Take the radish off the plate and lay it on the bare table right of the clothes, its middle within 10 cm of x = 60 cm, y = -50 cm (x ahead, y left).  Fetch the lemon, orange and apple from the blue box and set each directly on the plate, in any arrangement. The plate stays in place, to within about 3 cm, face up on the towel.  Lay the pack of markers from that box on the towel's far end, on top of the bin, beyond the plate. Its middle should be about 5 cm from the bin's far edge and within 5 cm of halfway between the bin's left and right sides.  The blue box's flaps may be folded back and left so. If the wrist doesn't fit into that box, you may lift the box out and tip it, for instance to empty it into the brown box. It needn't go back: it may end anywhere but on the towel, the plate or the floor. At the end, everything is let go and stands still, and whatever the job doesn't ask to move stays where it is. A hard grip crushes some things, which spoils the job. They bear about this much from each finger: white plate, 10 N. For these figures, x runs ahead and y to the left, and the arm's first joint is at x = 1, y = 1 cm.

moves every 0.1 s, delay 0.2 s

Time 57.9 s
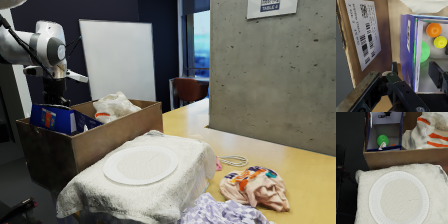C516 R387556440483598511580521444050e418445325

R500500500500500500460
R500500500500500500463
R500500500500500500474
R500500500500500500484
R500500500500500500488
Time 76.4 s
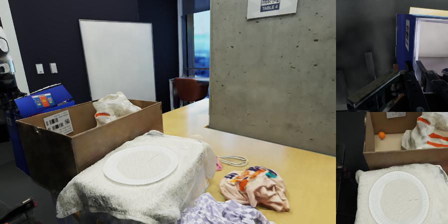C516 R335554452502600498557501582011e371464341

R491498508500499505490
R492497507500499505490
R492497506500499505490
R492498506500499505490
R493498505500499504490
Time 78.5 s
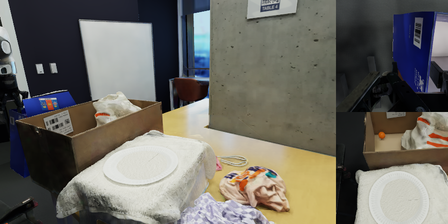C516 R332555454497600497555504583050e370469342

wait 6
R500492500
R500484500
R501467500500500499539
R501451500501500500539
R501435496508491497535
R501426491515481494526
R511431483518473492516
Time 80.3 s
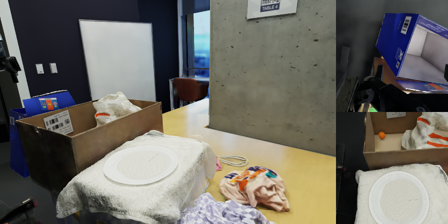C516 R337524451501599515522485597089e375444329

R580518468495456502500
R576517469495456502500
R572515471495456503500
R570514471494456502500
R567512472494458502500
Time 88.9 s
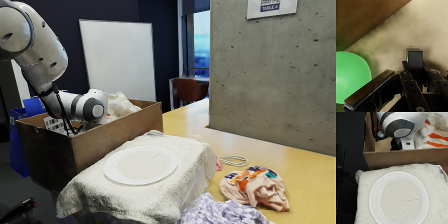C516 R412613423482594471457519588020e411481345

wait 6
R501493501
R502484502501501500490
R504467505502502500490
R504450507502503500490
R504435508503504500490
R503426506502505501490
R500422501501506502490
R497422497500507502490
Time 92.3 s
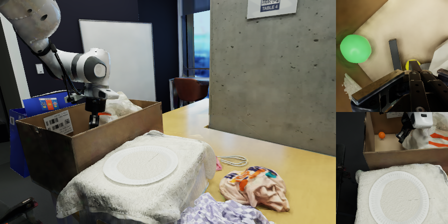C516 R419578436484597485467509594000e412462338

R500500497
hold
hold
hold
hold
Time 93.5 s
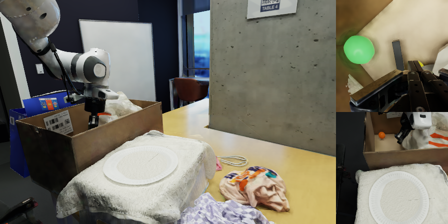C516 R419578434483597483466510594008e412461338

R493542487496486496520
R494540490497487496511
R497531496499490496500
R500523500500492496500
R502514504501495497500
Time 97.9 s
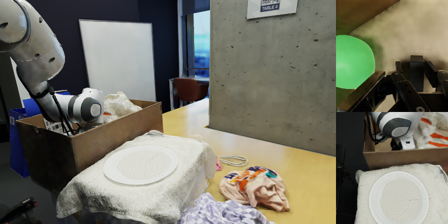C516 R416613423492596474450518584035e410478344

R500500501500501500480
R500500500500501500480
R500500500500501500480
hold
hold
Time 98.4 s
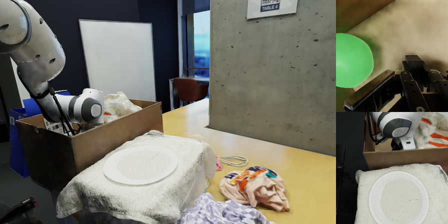C516 R416613424492596475450518585020e410478344

hold
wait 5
R498496500499504500490
R496492500498508500490
R493485500496515501490
R490477500495521502490
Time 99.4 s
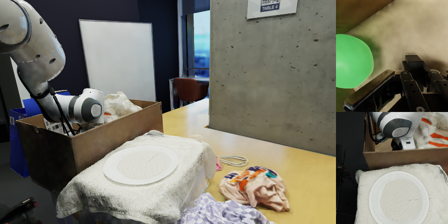C516 R416613424492596475452518586020e410478344

R489465500495523503490
R490454500496523503490
R493433502501519502490
R496416502505515501490
R498404499509513500490
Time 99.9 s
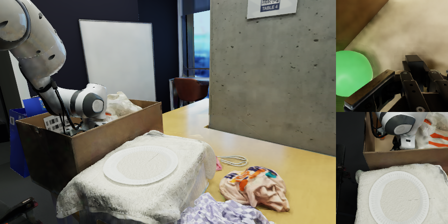C516 R416607427486596476475520595020e410475343

R499398496511512499490
R501398495516515498490
R502401493519518498490
R505407489521520498490
R507411486521521498490
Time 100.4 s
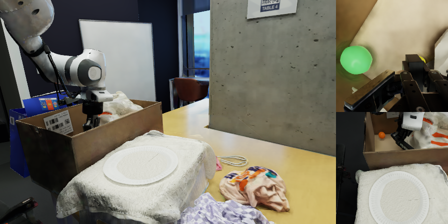C516 R419576435487599495493505600020e410455335

R516422483521521498490
R523432480521521499490
R537449476516519500490
R549463472512517500490
R563478470509516500490
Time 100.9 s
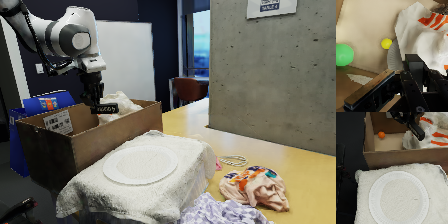C516 R428546439493596526518475595020e407434318

R571489471509515501490
R573497473508513501490
R573502476508512501490
R567511484507509500490
R561520492507507500490
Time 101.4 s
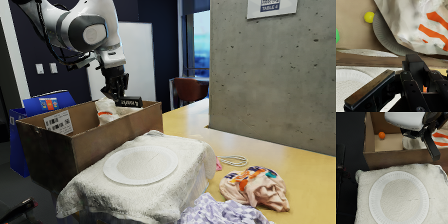C516 R455539432501592539538464585020e412430311

R552532503505504500490
R547540512503501500490
R543548521
R541553526
R536552526503498501490
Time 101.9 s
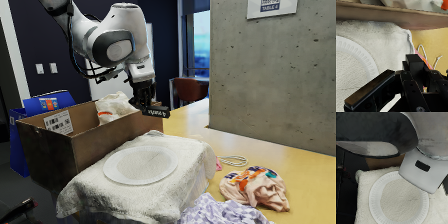C516 R479548428505590542546460579020e421436313

R530550524503498501490
R520541520503499501490
R511532517503499500490
R504522514503498500490
R500515511503498500490
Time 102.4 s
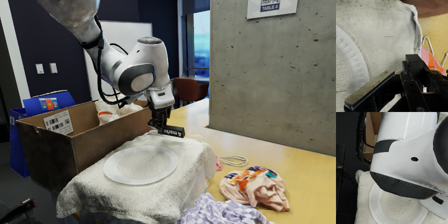C516 R490569433505591542546461579020e431452322

R500508508503498500490
R500504506503498500490
R500500505
R499499504
R498499503502498501514
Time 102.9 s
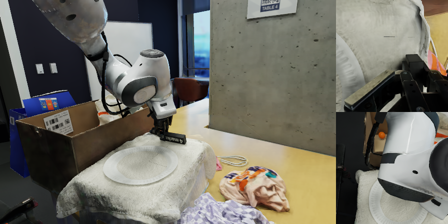C516 R491575435505590543546460579020e433458325

R498499503502498501514
R498499503502498501514e497500502
R498499503501499500507e497500502
R498499502
R498499501
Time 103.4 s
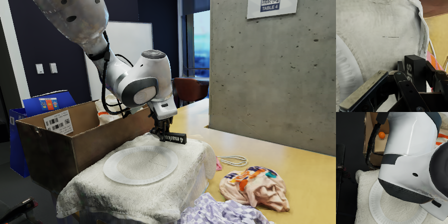C516 R491575435504589545545459579034e434458325

R498499501
hold
hold
R501500498
R502500498
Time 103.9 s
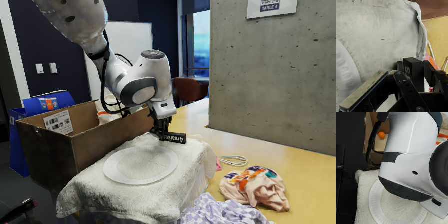C516 R491575436504589545545458579034e434458325

R502500498
hold
hold
hold
hold
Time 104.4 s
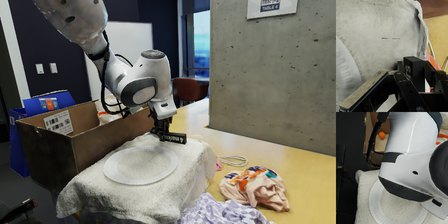C516 R491575436504589545544458579034e433458325

R497497496
R495496493
R491492486
R487489479
R485480473
R484471471
R479455475
R474442481
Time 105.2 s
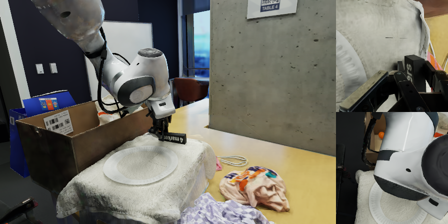C516 R490573433506589545545458579034e432455324

R459435481495500502540
R444434479490502503540
R429439475485503503540
R420445471482503502540
R416461468480504502532
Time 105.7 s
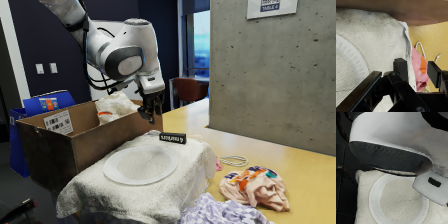C516 R481552432506590542546460579052e423441318

R418474467479505502523
R419489467478506501513
R420499470477506501500
R428510470477506500500
R437516471476505500500
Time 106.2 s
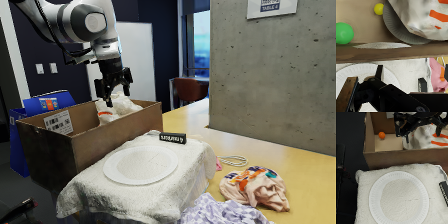C516 R449538428505598521550480584089e406430313

R462536466473506499500
R483554463470507499500
R499568468470507499500
R506576475470507499500
R505577483470506499500
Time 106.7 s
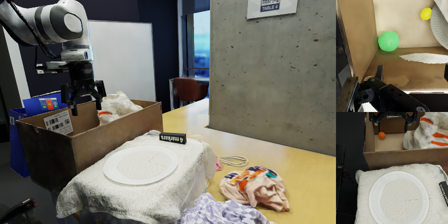C516 R427548416503599489557507582089e399432317

R502574488471506499500
R499569493473505499500
R498564495474504499500
R499554497478504499500
R500545498481503499500
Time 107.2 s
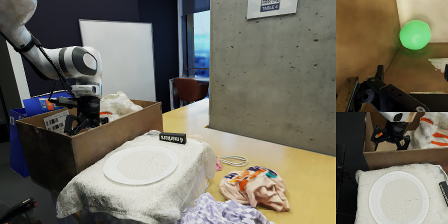C516 R426575407500590455563534569089e402453335

R502532500486502500500
R502521501490502500500
R503510502494501500500
R502503501496501501500
R502499500497501501500
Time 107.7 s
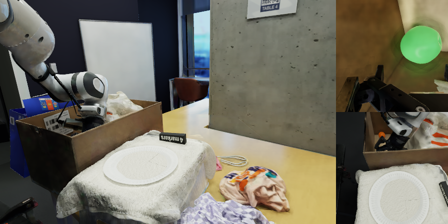C516 R425590405499580440566546560089e402475345

R501497498497501501500
R501498497497501501500
R501499496497501501500
R501501497
R501502498
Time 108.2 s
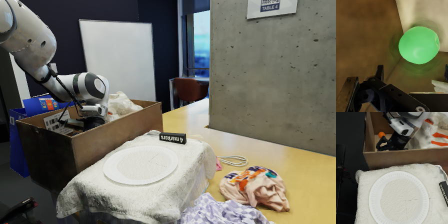C516 R425590406499579438566547559089e403478346

R501502499
hold
hold
hold
R498499500
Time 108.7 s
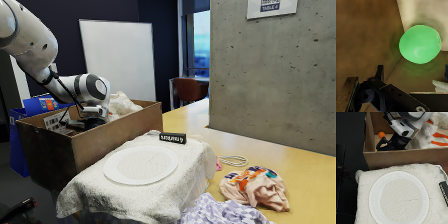C516 R426591405499577437567548557089e403480347

R498499500
R497499500
R497506499
R498513498
R498527497
R499539497501499501500
R499544496
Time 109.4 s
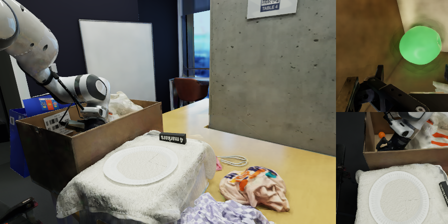C516 R426592405498577436566548557089e403481347

R500544496
R500536495
R501528494
R501520494
R501516494
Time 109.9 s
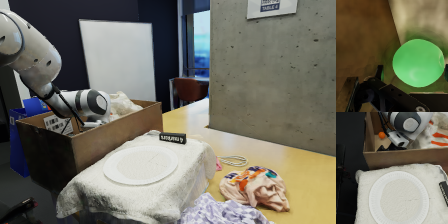C516 R425605401498576435566549557089e403487348

R500512494
R500509495
R500507496
R500505498
R500504498
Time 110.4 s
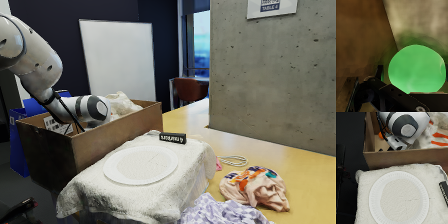C516 R425609400498577436566549557089e404488348

R500503499
R500503499502500500460
R499502498501500500460
R499499497501500500460
R499498498501500500460
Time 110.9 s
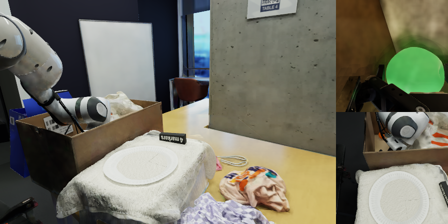C516 R425611400499577437566548558081e404488348

R499499497500500500460
R499499498500500500460
R500499499499500500460
hold
hold
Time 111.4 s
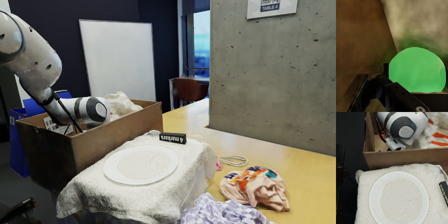C516 R425611399498578437566548558073e404486347

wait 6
R499491504
R497483507500500500490
R496463513503499501490
R495445518505498501490
R495426518509497500490
R495413515511496500490
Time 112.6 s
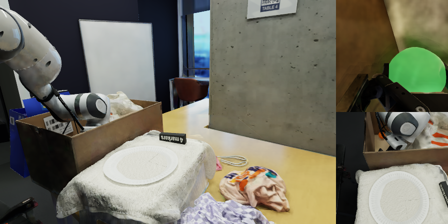C516 R425606402498579438566547559073e403483347

R495407510512495500490
R496406506514494500490
R497409504514493500490
R499413504515493499490
R504420502515492498490
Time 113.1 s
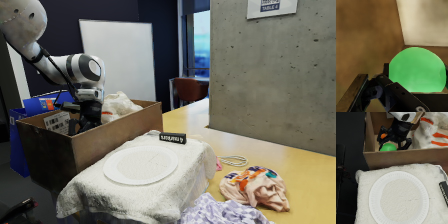C516 R425573411500586450564539566073e401462340

R508426502516492498490
R522441495516492497490
R535453490517492497490
R555473480518492497490
R569487473519492497490
